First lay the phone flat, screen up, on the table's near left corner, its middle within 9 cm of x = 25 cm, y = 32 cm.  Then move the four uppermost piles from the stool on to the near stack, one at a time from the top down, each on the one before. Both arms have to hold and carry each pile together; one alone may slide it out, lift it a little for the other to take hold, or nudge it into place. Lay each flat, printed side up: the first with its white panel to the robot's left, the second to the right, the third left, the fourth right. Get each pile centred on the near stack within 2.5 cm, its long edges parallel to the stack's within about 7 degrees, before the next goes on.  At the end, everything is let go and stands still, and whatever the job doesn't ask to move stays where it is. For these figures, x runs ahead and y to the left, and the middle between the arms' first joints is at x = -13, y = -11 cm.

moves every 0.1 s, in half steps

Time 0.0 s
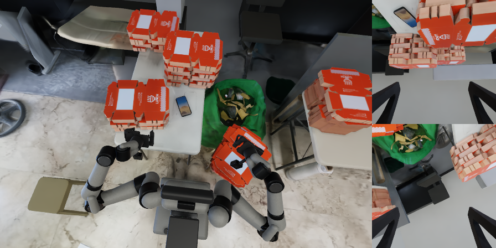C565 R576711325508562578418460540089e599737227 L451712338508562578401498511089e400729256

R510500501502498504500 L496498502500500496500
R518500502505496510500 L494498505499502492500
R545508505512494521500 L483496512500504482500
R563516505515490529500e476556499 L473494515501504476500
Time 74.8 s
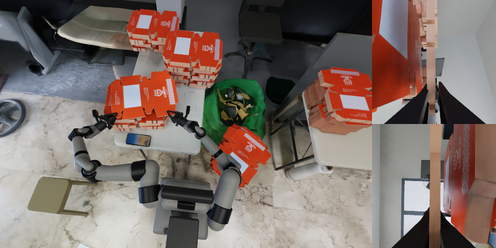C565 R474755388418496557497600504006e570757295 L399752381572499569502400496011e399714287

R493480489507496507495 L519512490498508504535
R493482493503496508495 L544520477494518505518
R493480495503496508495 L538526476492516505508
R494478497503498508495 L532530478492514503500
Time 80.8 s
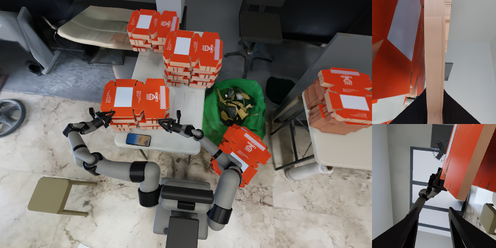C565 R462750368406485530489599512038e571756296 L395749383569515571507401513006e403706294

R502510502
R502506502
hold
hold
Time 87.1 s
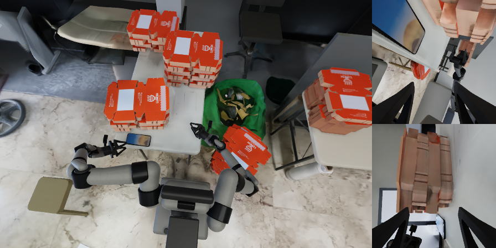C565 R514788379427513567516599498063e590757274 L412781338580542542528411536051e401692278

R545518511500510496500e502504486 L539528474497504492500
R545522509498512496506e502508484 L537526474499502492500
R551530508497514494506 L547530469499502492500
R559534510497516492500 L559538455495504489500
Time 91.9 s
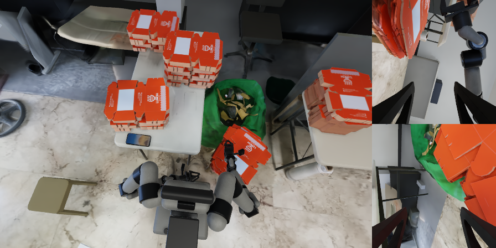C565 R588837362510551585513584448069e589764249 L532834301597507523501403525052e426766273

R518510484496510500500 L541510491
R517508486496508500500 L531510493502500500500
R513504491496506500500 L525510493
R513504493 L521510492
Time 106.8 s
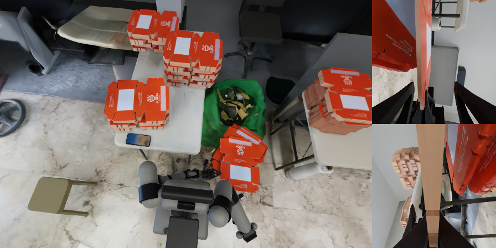C565 R582851291490498600483599501005e582763222 L570843305598518507517402502052e459776281

R509482505506496503496 L500500520
R511484505 L498502520506500501500
R511484505504498502496 L498500520506500501500
R508482503504496502496e517490508 L500498522506498501500
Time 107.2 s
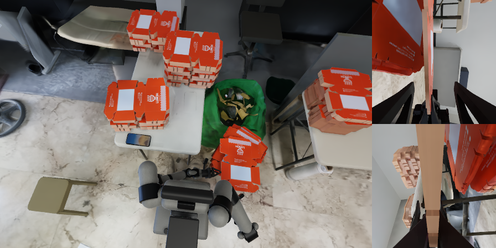C565 R582850290489497599482598501005e583762222 L570844307598519508519402500052e460776282

R509482505504496502496e517490510 L502498518
R505486510 L499500512
R499490512 L499498508
R499490512506500501496 L499498508
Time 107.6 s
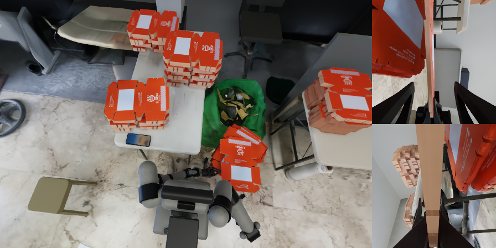C565 R584849289487498599481598500005e585761223 L570844309598519509519402499052e461776282

R500490514506500501496 L499498506
R499490512 L499498508
R499492508 L499498506
R498496504
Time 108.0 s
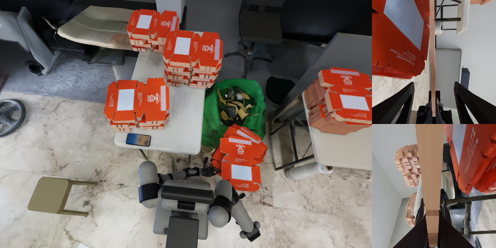C565 R584848290487496599481598502005e586761223 L570844310598519509519402498052e461776283

hold
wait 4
L500500498496502502500
L500498496493504507500
L520506502493502507500
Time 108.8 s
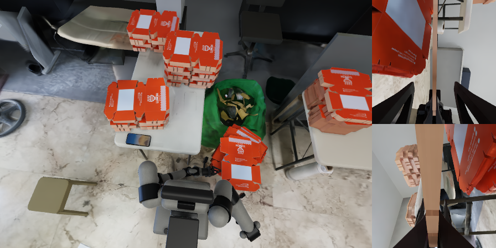C565 R584847291487495599481598502005e586761223 L570844310597522508522402500052e461776284

L537510506
L536508502
L534500500
L530502497
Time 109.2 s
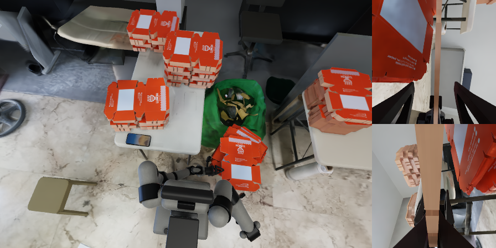C565 R584847291487495599481598502005e586761223 L576846312597523507523403501052e468775286

L528502495
L524500495
L518502496
L513502495
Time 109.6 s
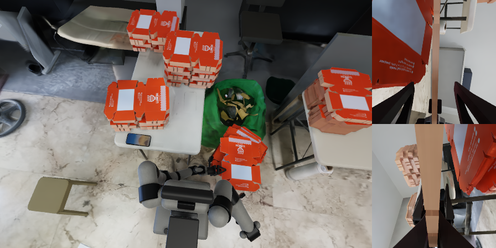C565 R584847291487495599481598502005e586761223 L580847312597523507523403501052e472775287

L515500494
L515500494
L511502495500500498460
L505506493500500498460
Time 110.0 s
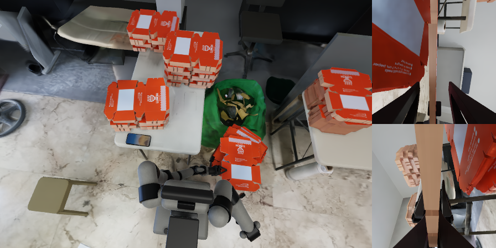C565 R584847290487495599481598502005e586761223 L582846312597522507522402500037e475774287

L501506494498500500463
L502504496498498500483
L502504496
L502504496
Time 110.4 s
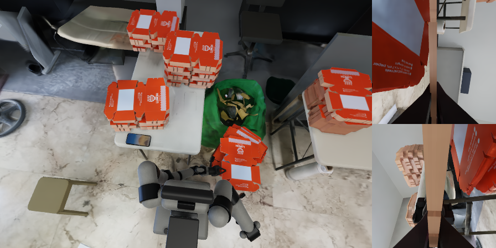C565 R584847290487495599481598502005e586761223 L582847312597521507521402501004e476774287

L500504496
L500504496
L500502496
L500502496
L500502496
L500502496
R501494506502496498496 L496494502502498500497
R502488514504494498496 L495486509504496498497
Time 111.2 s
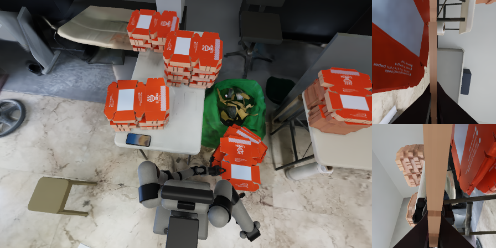C565 R584847291486495599481598503005e586761224 L582846312597521508521402500004e474775286

R508470533510486495496 L489464525510490495497
R513456549513478491496 L484446538513486493497
R523436564513470491496 L483426544517482490497
R529424567513466491496 L484414542517480490497
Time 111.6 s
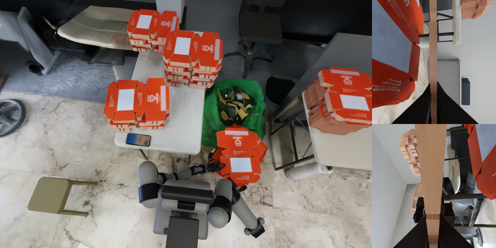C565 R583839299474488596482598508004e591758227 L580837320597516520517402494004e467776283

R535412567513464489497 L482404536515478492497
R533408565513464489497 L479404526511478495497e455510457
R521410566511464489497 L468408522510478495497e455510455
R510410571511466489497 L462410520510478495497
